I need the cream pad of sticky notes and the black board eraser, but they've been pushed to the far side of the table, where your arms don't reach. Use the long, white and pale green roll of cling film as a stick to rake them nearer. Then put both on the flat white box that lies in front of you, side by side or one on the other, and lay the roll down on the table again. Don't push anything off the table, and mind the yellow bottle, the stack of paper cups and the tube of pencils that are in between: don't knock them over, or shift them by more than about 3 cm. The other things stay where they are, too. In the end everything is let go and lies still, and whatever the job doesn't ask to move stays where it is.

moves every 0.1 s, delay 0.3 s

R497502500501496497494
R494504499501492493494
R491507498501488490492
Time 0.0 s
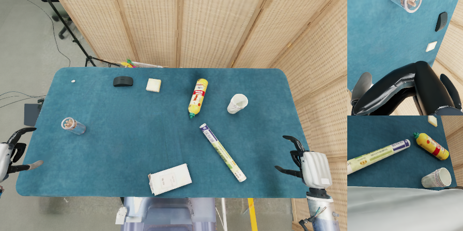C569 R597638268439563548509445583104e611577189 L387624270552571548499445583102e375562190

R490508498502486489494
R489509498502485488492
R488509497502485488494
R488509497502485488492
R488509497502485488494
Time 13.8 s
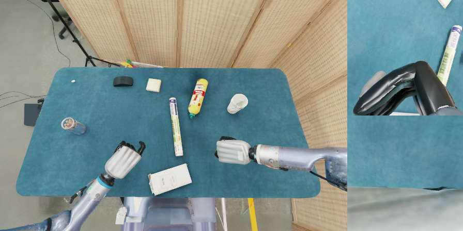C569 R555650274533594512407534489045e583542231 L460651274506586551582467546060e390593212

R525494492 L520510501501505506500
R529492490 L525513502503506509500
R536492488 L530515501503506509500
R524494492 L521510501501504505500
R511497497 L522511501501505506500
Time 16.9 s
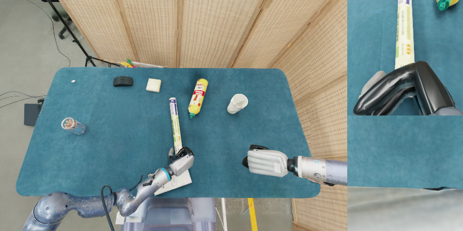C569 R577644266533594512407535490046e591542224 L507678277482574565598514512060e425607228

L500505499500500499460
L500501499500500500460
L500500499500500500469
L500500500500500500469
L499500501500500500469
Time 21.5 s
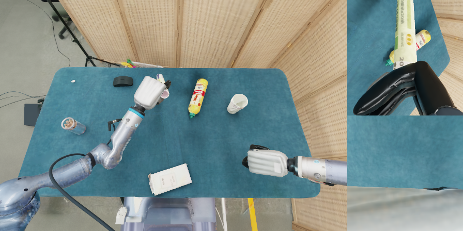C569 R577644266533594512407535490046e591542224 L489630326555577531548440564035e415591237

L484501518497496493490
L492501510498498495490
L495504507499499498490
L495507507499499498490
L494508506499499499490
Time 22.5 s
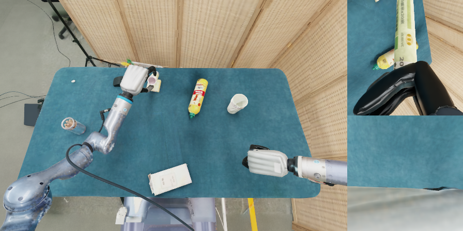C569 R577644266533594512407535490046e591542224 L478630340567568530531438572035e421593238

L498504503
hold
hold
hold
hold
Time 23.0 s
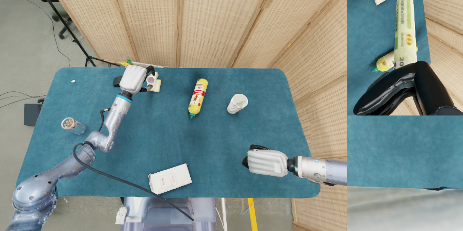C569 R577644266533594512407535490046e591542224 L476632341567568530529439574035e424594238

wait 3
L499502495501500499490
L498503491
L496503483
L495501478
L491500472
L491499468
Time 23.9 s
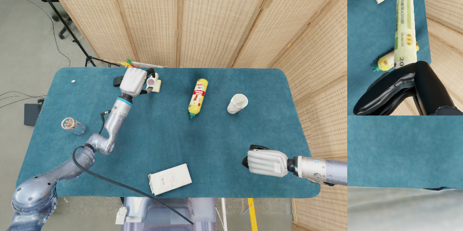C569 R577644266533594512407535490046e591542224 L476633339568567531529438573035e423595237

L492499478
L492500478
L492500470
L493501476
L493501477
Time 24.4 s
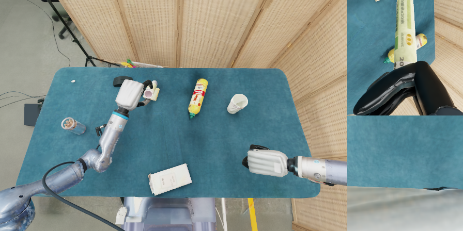C569 R577644266533594512407535490046e591542224 L475633325568567531529438573035e409595230

L493501469
L494501476
L493500477
L493501469
L495501475
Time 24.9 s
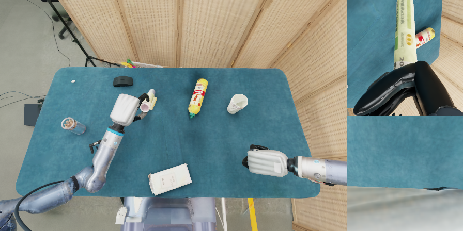C569 R577644266533594512407535490046e591542224 L472633311568567531529438573035e401596223

L494501476
L494501469
L495501476
L495501476
L494501468
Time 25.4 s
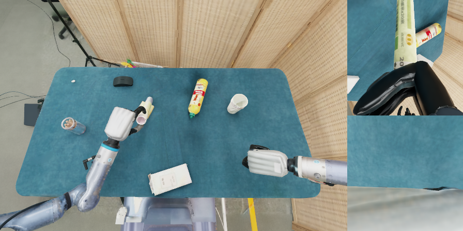C569 R577644266533594512407535490046e591542224 L470634297568567531528438573035e395597216

L495501475
L494500477
L495500475
L496501481
L497498486
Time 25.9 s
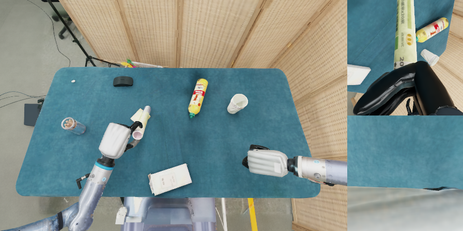C569 R577644266533594512407535490046e591542224 L468634284568567531528438573035e391598208

L497495485
L498496491
L499486500e495490504
L500474505
L500480504
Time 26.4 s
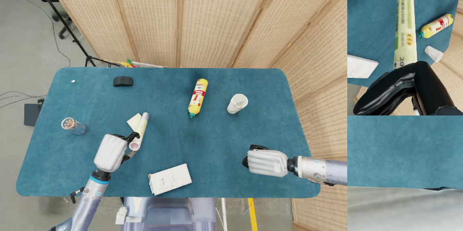C569 R577644266533594512407535490046e591542224 L467633275568567530529438573035e389597203

L500494502
hold
hold
hold
L500490502
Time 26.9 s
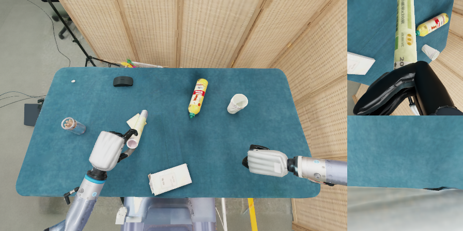C569 R577644266533594512407535490046e591542224 L466627276568567531528438573035e387593204

L499482503
L495480515501499501490
L492484527500498502490
L494489521
L494493522500499502490
L492495529500499502490
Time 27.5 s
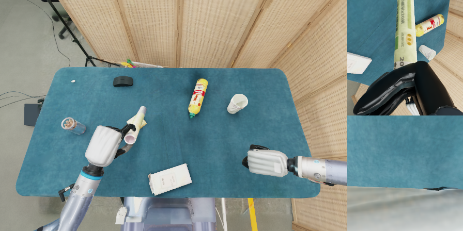C569 R577644266533594512407535490047e591542224 L465620280567568531528438573035e385589206

L489493535501497502490
L490495534501497503490
L490495534501498502490
L490494534500498502490
L494496521
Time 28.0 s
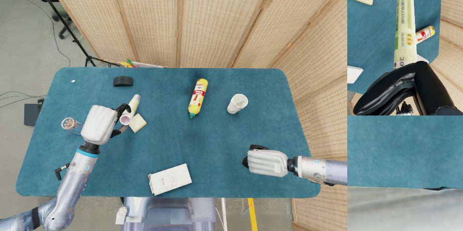C569 R577644266533594512407535490047e591542224 L461617295563570534528439574035e386583213

L494498521501499502490
L490502529500498502490
L488500535501497502490
L494500520
L495503519500499501490
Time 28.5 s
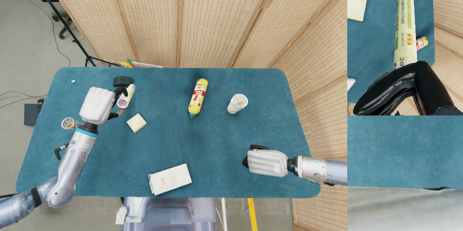C569 R577644266533594512407535490047e591542224 L456616309560572536527440575035e388580219

L492506528500499502490
L489506534500498503490
L495504521
L495504520501499501490
L491507528501499501490
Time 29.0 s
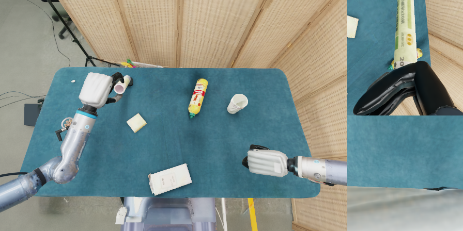C569 R577644266533594512407535490047e591542224 L451618324556573538526440576035e392579225

L489509533500498503490
L496506519
L498510514
L495515516
L494516516501499502490
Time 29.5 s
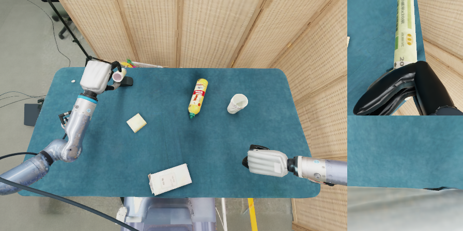C569 R577644266533594512407535490047e591542224 L446621337553574540526441576035e399582231

L499509509
L500509505
L499510504
L499511503
L500508503
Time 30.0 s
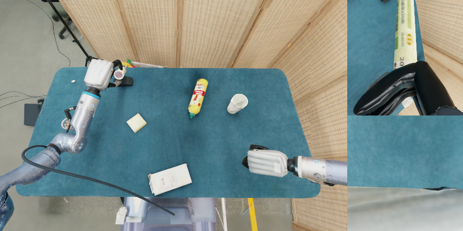C569 R577644266533594512407535490047e591542224 L444627343553575541525441576035e406586234

L500506503
L500506502
L500506502
L499506502500500501490
L500503501
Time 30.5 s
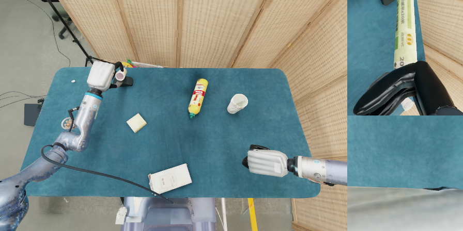C569 R577644266533594512407535490047e591542224 L444632345553575541525441576035e411590235

hold
hold
hold
hold
hold
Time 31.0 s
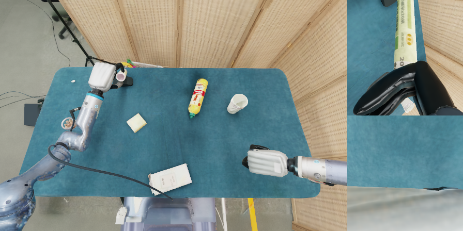C569 R577644266533594512407535490047e591542224 L444633346552575541526441576035e413591235

L499501496
L498502493
L494501485
L492500478
L490500472
L489500467
L490500475
L490499475
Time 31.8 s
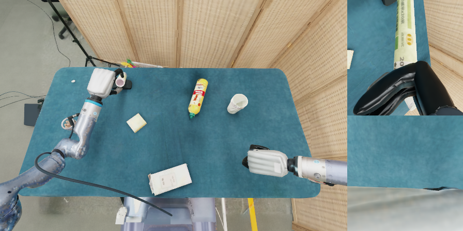C569 R577644266533594512407535490047e591542224 L443634338552576540527441576035e406590232

L491499469
L491501473
L491501473
L492500468
L492501473
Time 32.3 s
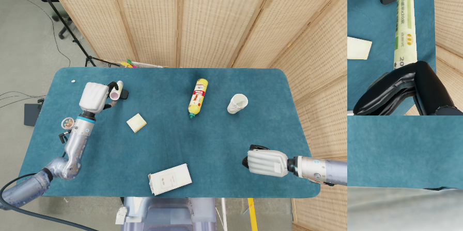C569 R577644266533594512407535490047e591542224 L440634323552575540526441576035e395588222

L492501473
L492500467
L493500473
L492500473
L493500468
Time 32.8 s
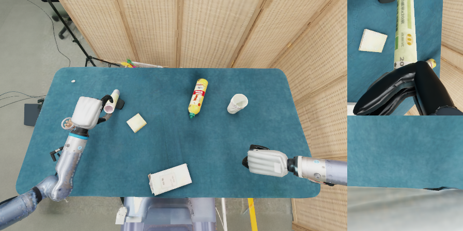C569 R577644266533594512407535490047e591542224 L437634308552575541526441576035e388587214

L493501473
L494500475
L494499473
L495500483
L497492492
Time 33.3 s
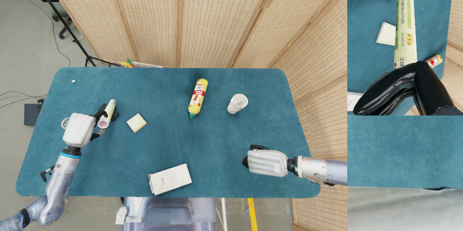C569 R577644266533594512407535490047e591542224 L434634294552575540526441576035e383585205

L498483494
L498473499
L498467504
L500479504
L500494501
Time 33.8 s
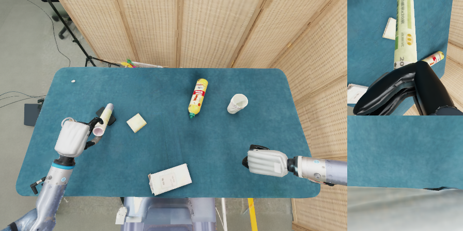C569 R577644266533594512407535490047e591542224 L433631287552575540526441576035e380582200

hold
hold
hold
L509506496502502504490
L518512492504505508490
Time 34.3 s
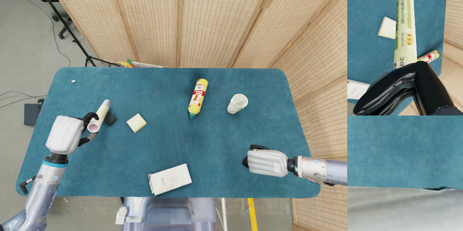C569 R577644266533594512407535490047e591542224 L433623288552575541526441576035e379576200

L526516489505508509490
L528517489506509511490
L521512492504507508490
L520513492504507507490
L523518491506509511490
L520514492504507508490
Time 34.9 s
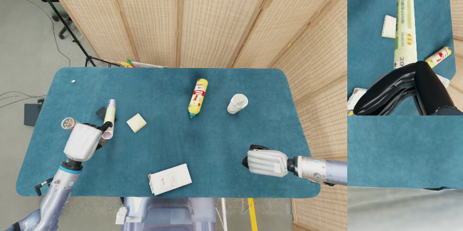C569 R577644266533594512407535490047e591542224 L442630284544580541543441568035e381583202

L519514492505507508490
L522521491506509511490
L517514493504507507490
L515514494504507508490
L518520492506509512490
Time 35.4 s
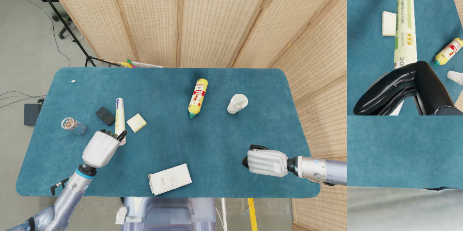C569 R577644266533594512407535490047e591542224 L452638280536583543561444557035e384588205

L522524490507511513490
L521524491507511513490
L519524493507511513490
L517524494507511513490
L515524495507511514490
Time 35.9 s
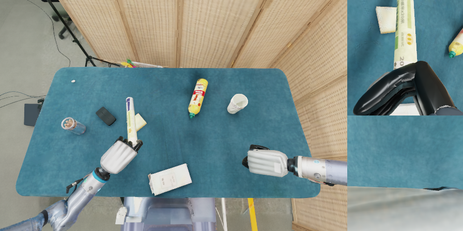C569 R577644266533594512407535490047e591542224 L461649276526585547579454540035e389594209

L514524495507511514490
L513524497507511513490
L511524498506511513490
L510522500507511514490
L509522501507511514490
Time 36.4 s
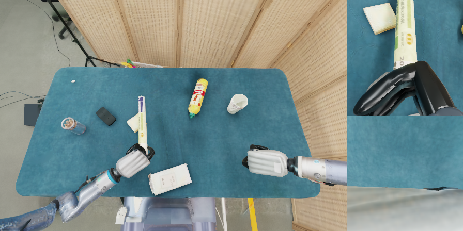C569 R577644266533594512407535490047e591542224 L468662274514583553594472519035e395597215

L508521503507511514490
L507520504507511514490
L505518505506511513490
L504516505506509511490
L503511504504506507490
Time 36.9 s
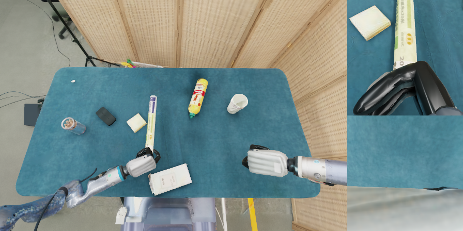C569 R577644266533594512407535490047e591542224 L472672274505579561600493500035e401599221

L503509501502504504490
L502509501501502503490
L502508500
L501507500501501501490
L501506500
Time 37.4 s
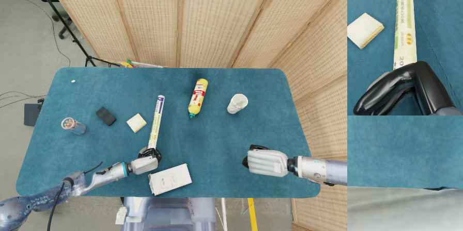C569 R577644266533594512407535490047e591542224 L473680277501575567598511487035e407600225

L502507500501502501490
L502507500
L502503500
hold
hold
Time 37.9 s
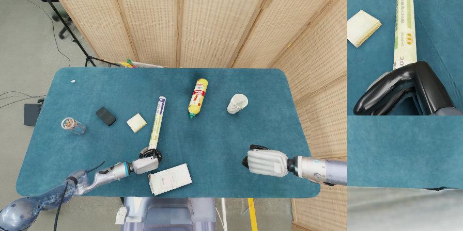C569 R577644266533594512407535490047e591542224 L473684277500574567598514485035e410603225

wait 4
L500500500500500500526
L500500500500500500526
L500500500500500500518
L499501500500500501506
hold
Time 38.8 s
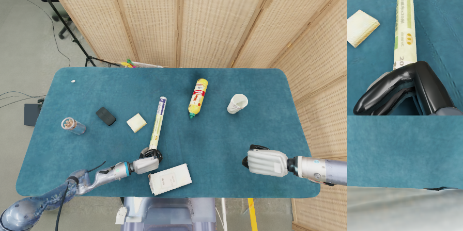C569 R577644266533594512407535490047e591542224 L474684277501574568598513484042e411603225

hold
hold
L501491500
L502481500
L500476505498497499507
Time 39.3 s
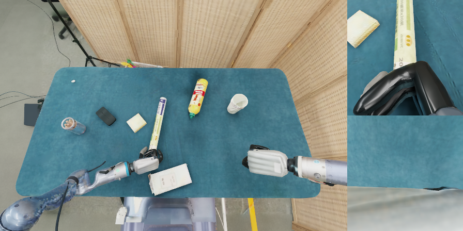C569 R577644266533594512407535490047e591542224 L474684277500573568598514484051e410602225

L498476507496495498507
L494483512494491497514
L490490516491488496513
L488495518489486495518
L487496519489485495514
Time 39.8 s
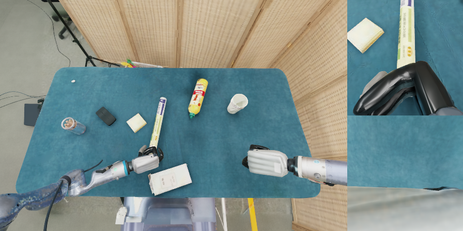C569 R577644266533594512407535490047e591542224 L474675278499576565599511488056e404594228

L487497518489485495518
L486497518489486495514
L487498519489486495515
L488499519489485495511
L489502518489485495508
